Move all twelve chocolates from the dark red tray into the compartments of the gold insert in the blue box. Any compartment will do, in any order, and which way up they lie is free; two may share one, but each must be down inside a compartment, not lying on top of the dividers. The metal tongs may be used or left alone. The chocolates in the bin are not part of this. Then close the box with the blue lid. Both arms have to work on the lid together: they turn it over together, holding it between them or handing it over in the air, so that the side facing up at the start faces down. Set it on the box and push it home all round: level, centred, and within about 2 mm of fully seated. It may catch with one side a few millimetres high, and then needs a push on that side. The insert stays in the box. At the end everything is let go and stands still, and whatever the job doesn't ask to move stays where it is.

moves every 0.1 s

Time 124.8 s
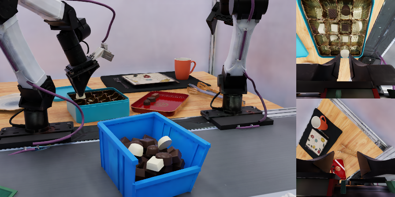C516 R577523562521574564583521448085 L446566495533593516543500410029

hold
hold
hold
hold
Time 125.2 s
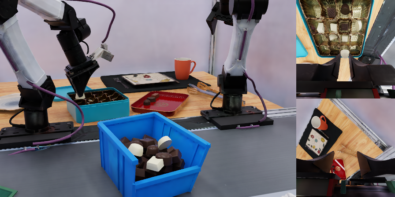C516 R577523562521574564583521448085 L445566494533593515543499410029

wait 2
L500507500
L500514499
L500517498
L501516501
L502508506
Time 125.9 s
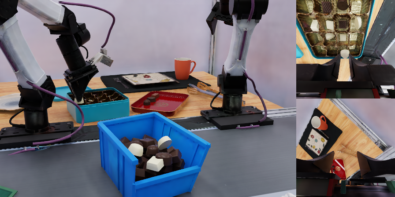C516 R577523562521574564583521448085 L445570492532594513543497410029

L503507506
L503507506
L503507506
L503506506502500500514
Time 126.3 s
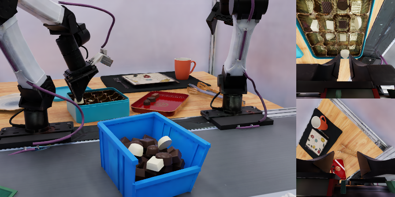C516 R577523562521574564583521448085 L445570492532594513543498410030

L503506506502500500507
L502506506
L502504505
L501503504
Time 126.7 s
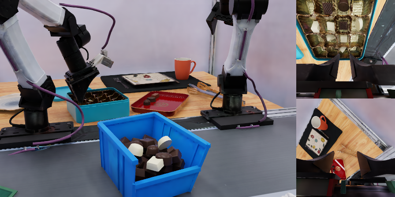C516 R577523562521574564583521448085 L445571494533593514543498410036

L501501502
hold
L503486502500502500500
L506472503500504501500
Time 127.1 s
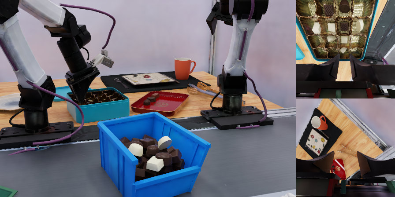C516 R577523562521574564583521448085 L446571494533593514542499409036

L518467510500509501500
L530467516500513500500
L530477515499514501500
L532487514498514501500
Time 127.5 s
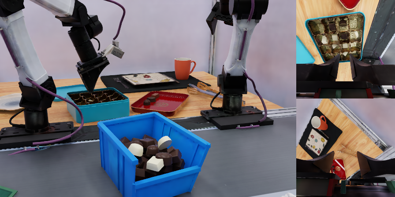C516 R577523562521574564583521448085 L455564499535593510532499405036

L534491516500515501500
L537491519501515500500
L540492521502516499500
L541492525503516498500
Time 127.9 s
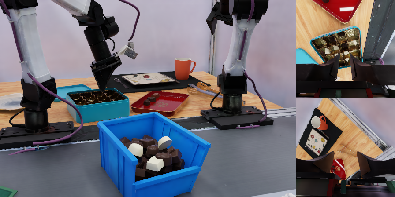C516 R577523562521574564583521448085 L463564502533594503520496402036

L542491526503516497500
L544492526503517497500
L545492525502517496500
L544492522502517496500
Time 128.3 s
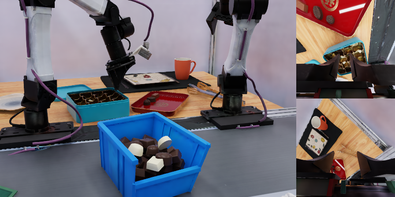C516 R577523562521574564583521448085 L477565511533594499504498400036

L543497521501518496500
L541502518500519497500
L539505516499518498500
L534509514499517498500
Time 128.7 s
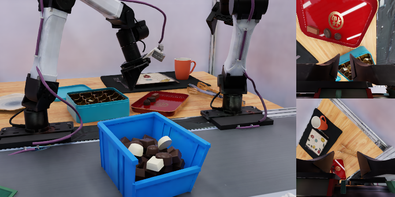C516 R577523562521574564583521448085 L490568518534594495488499401036

L529509510499516498500
L524508507499514498500
L521505506499513498500
L516500504499510497500
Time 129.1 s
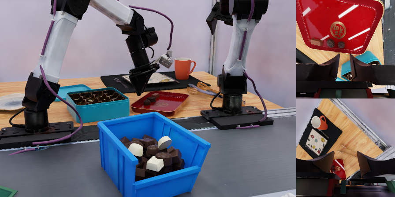C516 R577523562521574564583521448085 L496573521533594492478499402036

L513499502499507497500
L510499501499505498500
L511500502499504498500
L512501502499503497500
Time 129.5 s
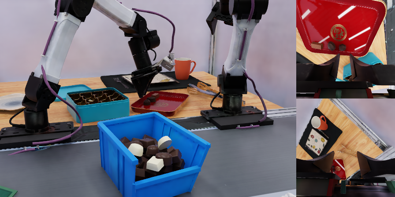C516 R577523562521574564583521448085 L498576522532594490474498403036

L512500503499503497500
L512499503499503497500
L513499504500503497500
L512497503500503497500
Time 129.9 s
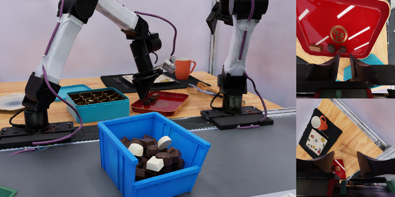C516 R577523562521574564583521448085 L499579522531594489474497404036

L510494502500503496500
L509492502500502496500
L508491503500502496500
L508491502500502497500
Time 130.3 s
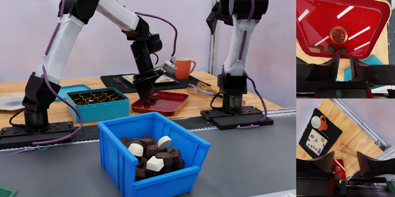C516 R577523562521574564583521448085 L499579522531594489473497404036

L508491502500502497500
L506493501500502497500
L503497499
L500500497
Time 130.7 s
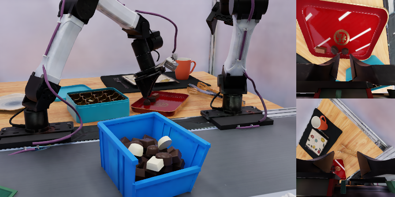C516 R577523562521574564583521448085 L502577524535593489472499404036

L499500498
L498500498
L498500499
L498500499
hold
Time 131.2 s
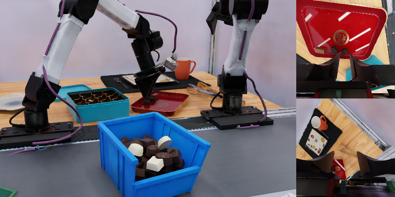C516 R577523562521574564583521448085 L502577523535593489471499404036

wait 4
L500504500
L499507500
L499508500
L498511499
L498514498
L498515498
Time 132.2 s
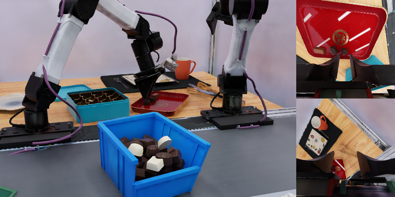C516 R577523562521574564583521448085 L501577523535593488471499404036

L498514499
L498514499
L498512499
L498511498
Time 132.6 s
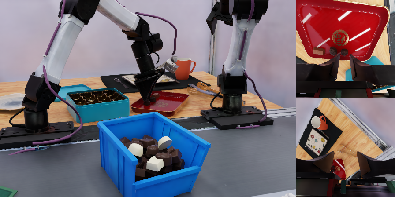C516 R577523562521574564583521448085 L501579523535593488471499404036

L498510498
L498509498
L498510498
L498508498
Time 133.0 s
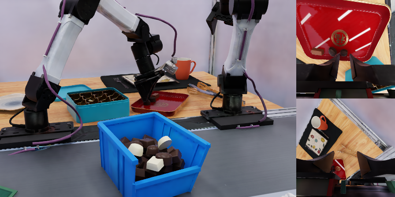C516 R577523562521574564583521448085 L501580523534593488471498404036

L499505499
hold
hold
hold
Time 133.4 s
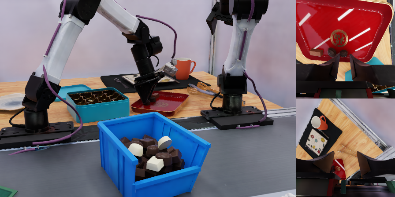C516 R577523562521574564583521448085 L501581523534593488471498404036

hold
hold
L499499500500500500482
L499499500500500500482
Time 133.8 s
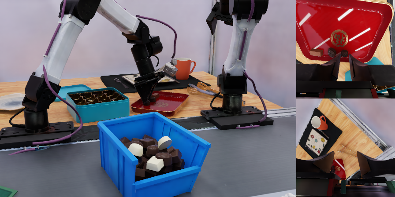C516 R577523562521574564583521448085 L501581523534593488471498404028

L499499500500500500487
L500499500500500500492
L500499500500500500492
L500499500500500500493
L499486499
L498473499500499500490
L491461498500494500490
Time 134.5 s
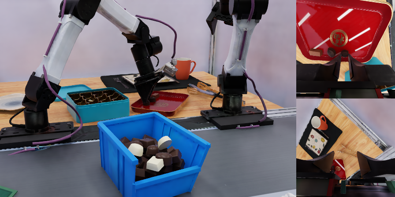C516 R577523562521574564583521448085 L500581522533593487471497404025

L485450497501490500490
L479443496502486498490
L473441497503482498490
L462456494502480500490
